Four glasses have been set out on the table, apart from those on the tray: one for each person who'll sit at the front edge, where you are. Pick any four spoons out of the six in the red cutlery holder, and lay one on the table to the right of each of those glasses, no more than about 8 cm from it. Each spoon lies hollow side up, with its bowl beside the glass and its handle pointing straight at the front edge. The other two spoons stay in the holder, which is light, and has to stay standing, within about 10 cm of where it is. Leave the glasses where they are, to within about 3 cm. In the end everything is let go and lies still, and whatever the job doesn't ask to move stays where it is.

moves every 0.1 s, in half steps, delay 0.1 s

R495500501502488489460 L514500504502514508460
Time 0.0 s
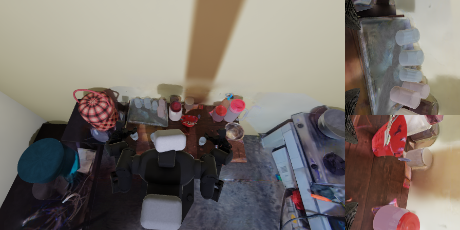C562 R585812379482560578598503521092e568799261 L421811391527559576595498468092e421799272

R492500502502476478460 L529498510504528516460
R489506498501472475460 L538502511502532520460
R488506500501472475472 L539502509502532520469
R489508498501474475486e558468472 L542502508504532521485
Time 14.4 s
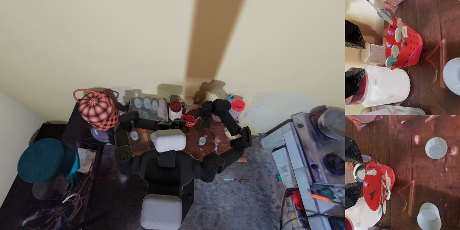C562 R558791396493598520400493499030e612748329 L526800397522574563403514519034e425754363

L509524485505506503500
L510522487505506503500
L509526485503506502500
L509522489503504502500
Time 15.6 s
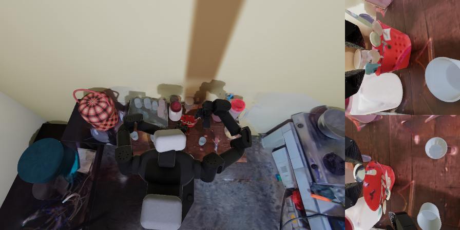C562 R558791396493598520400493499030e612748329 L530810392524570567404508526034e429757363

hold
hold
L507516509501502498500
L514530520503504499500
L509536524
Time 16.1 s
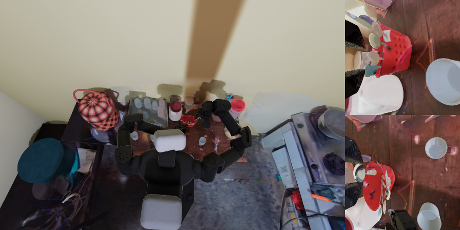C562 R558791396493598520400493499030e612748329 L531812393525569567404508527034e430757363

L508528521
L504516514
L503514511
L506514510
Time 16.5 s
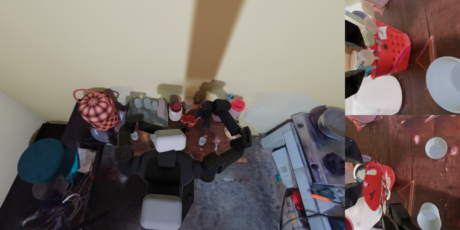C562 R558791396493598520400493499030e612748329 L532817397525569568404508528034e431758363

L506514510
L503510506
L501508505
L503508506
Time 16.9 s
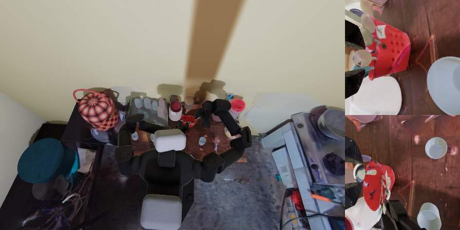C562 R558791396493598520400493499030e612748329 L533819399525569568404508528034e432758363

L503510506
L503510506e501514494
L502510504e501514494
L503504502
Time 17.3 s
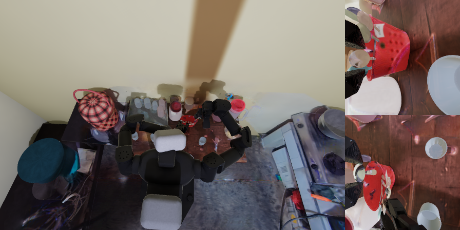C562 R558791396493598520400493499030e612748329 L533820400525569568404507528034e432760362

hold
hold
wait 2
L500500500500500500495
L500500500500500500495
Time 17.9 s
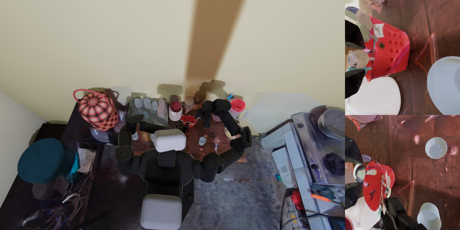C562 R558791396493598520400493499030e612748329 L534821401525569568404507528033e433760362

L500500500500500500492
L500500500500500500492
L500500500500500500492
L500500500500500500495
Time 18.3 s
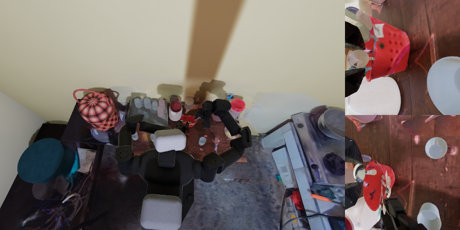C562 R558791396493598520400493499030e612748329 L534821401525569568404507528030e433760362

L500500500500500500506
L497478494
L492458486503500499500
L491438481
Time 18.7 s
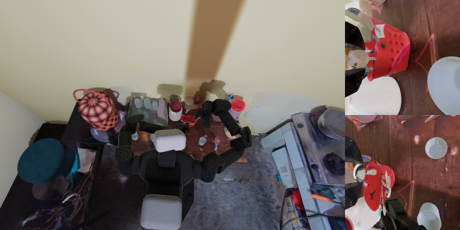C562 R558791396493598520400493499030e612748329 L533818399525569568404507528030e432759362

L488432477
L490418473500502500500
L487410471501504503500
L487402471
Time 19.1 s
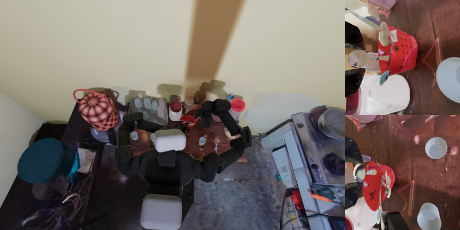C562 R558791396493598520400493499030e612748329 L531804394525570568404506528030e430754364

L487402471503504499500
L494440483
L497478498
L496500500
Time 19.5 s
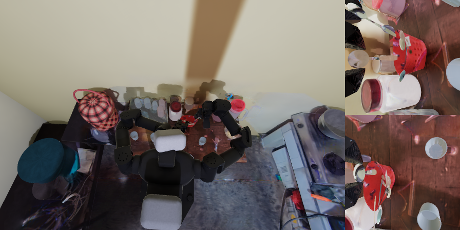C562 R558791396493598520400493499030e612748329 L530789389526569568405506531030e428747366

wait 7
R501510479490502497500 L473510491487500502500
R499518458482502494500 L445518479477500503500
R499518455482500494500 L442512484478498501500
R498516457482498494500e510472499 L444512481477498503500
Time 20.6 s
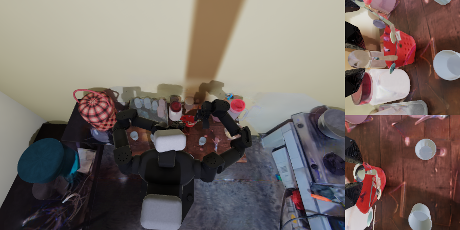C562 R558794391495599512400495501030e612747329 L522792386524576560405507530030e421746364

R497518454481498493500e509472501 L441514479477498503500e441474486
R496520451482500494500 L439514481478498501500e438472482
R492522451481500496500 L434516482479498504500
R489522452480498498500 L433518479476496505500
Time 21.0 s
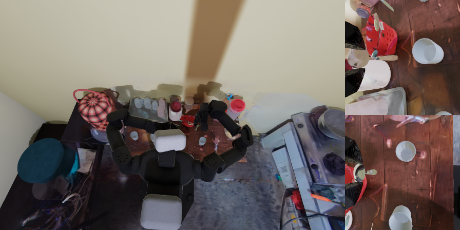C562 R557799380499600497400499501030e613744329 L507797380521587544404510527030e408742360

R488522453481498496500 L438514479477496503500
R483522455480500498500 L438514479477496503500
R480522456479500499500 L436516478476494505500
R477522456482498499500e493488512 L438516479478494506500
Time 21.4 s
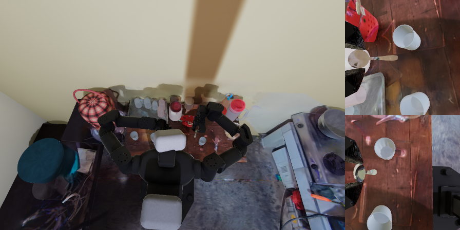C562 R554804370500598482400500502030e613743330 L494801375517595527403511522030e397741354

R475522455482498499500e492486514 L438516479477494503500
R473520456479498499500 L436518478476494505500
R472520458478498501500 L437516481478492506500
R472522458480498502500 L439516478478492506500
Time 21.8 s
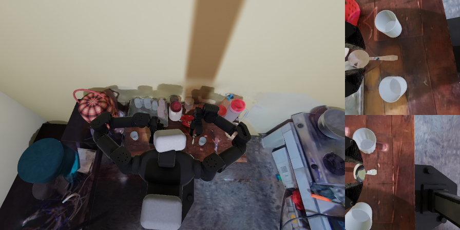C562 R549808362500595470400500501030e611742332 L483804370513598513402511518030e389739349

R470522457481498500500e486492520 L435516476476492505500
R470520457481498500500e484486523 L437518477478492506500
R477518461479498499500 L436518478477492507500
R477522461479500499500 L435516473475494506500
